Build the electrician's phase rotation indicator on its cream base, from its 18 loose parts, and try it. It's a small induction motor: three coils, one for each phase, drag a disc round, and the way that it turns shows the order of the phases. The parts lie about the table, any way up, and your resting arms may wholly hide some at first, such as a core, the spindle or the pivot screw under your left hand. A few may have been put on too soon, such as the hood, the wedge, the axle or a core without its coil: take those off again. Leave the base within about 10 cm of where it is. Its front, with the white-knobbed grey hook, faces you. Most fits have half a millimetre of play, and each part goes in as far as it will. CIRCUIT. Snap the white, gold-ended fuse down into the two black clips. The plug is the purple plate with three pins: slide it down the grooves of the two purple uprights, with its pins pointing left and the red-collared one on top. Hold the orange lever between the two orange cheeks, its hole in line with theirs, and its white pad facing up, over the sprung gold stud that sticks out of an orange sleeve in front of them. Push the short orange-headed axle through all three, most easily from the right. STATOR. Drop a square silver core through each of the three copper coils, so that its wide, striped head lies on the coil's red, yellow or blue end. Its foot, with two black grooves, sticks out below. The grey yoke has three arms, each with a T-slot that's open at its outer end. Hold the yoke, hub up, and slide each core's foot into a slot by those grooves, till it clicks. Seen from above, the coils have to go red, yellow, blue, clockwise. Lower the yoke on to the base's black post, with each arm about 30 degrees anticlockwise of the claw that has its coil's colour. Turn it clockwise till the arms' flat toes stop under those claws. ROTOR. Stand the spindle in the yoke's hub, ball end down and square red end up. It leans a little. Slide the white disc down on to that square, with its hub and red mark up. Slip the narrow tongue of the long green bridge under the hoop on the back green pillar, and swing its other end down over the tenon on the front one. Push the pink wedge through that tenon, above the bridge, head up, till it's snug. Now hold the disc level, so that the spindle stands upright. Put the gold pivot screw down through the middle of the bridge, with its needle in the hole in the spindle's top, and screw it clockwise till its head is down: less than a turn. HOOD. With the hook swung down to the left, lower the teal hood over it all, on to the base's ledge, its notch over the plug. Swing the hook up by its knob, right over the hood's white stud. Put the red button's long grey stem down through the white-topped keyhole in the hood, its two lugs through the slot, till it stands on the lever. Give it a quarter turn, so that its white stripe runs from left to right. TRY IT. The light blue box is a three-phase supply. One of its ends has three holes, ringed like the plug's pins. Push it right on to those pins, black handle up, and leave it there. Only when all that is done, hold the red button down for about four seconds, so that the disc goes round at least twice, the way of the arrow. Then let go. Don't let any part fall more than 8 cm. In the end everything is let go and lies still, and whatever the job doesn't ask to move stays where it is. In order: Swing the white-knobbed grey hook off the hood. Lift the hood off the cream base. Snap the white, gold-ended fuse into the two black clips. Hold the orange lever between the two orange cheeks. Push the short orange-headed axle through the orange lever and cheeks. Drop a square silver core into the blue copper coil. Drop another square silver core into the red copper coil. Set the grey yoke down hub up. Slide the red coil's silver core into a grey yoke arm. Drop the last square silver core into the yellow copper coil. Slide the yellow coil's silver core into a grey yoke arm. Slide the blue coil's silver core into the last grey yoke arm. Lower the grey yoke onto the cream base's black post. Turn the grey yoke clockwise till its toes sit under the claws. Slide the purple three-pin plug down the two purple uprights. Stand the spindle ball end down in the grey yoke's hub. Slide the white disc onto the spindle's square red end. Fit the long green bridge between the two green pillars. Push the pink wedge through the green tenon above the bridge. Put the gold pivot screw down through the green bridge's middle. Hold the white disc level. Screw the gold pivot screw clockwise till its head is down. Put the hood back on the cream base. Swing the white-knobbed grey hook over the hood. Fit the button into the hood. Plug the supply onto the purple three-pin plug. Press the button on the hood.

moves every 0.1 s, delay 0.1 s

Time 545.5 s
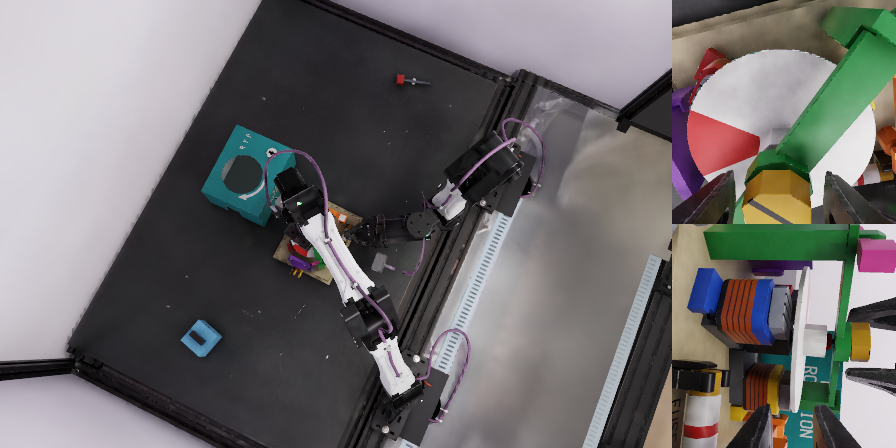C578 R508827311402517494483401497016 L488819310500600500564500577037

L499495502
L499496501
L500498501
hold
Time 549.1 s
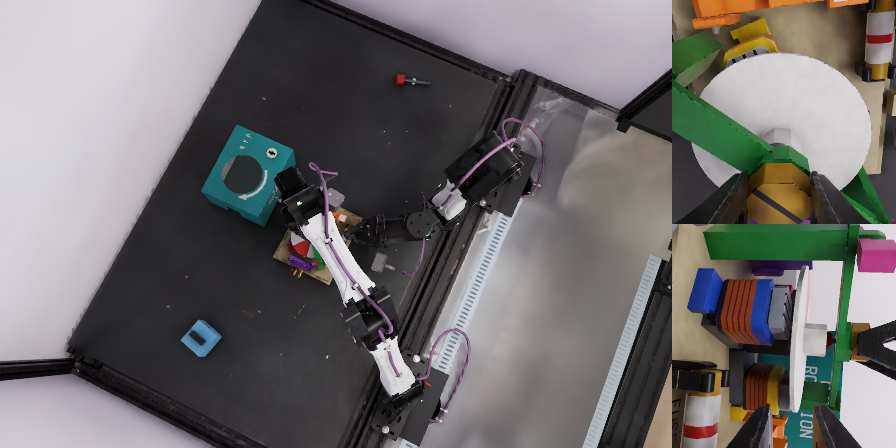C578 R508827311402517494483401497016 L488818311501600500585499447025

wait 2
L500501500
hold
L500501500500506500500
L500501500500512500500
L500501500500517500500
L500501500500521500500
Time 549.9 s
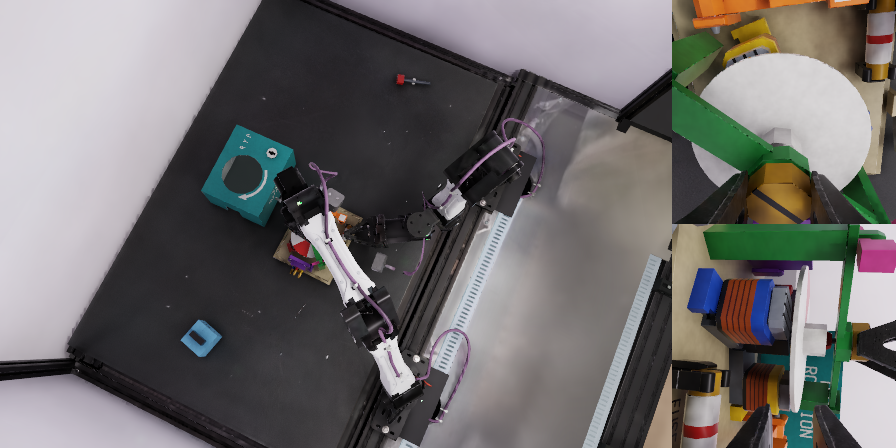C578 R508827311402517494483401497016 L488818311501600500583499444025

L500501500500524500500
L500500500500500500500
L500500500500500500500
hold
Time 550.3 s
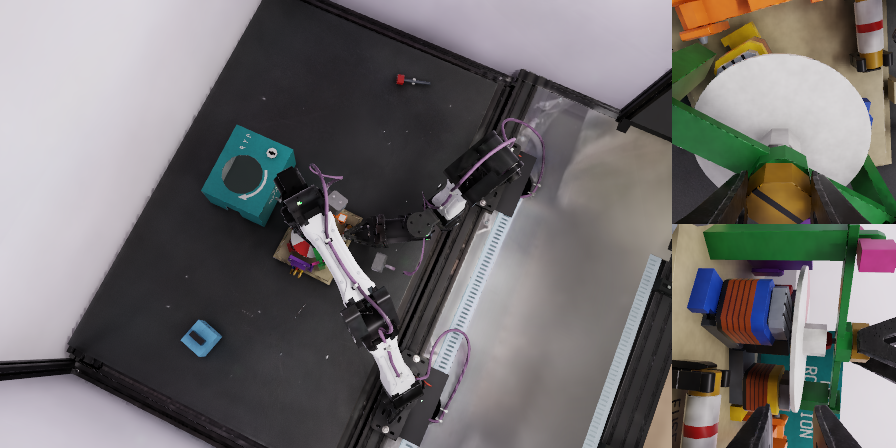C578 R508827311402517494483401497016 L489818311501600500577499437025

hold
hold
L500500500500500500514
L500500500500500500514
